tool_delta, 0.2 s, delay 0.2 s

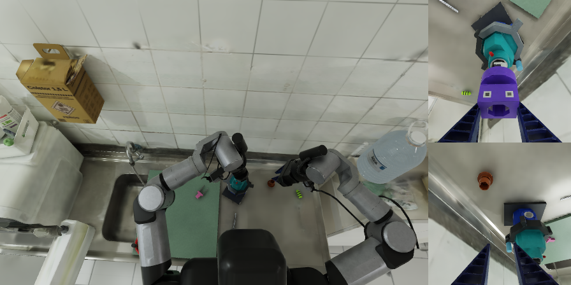R 255 967 363, -29 94 19, -54 0 -84, 33. L 102 922 368, 23 97 10, -42 0 91, 46. Camera 1170, -1 88 48, 100 1 0

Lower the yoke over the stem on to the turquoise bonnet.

R500500500500500500499 L503500511500500500455
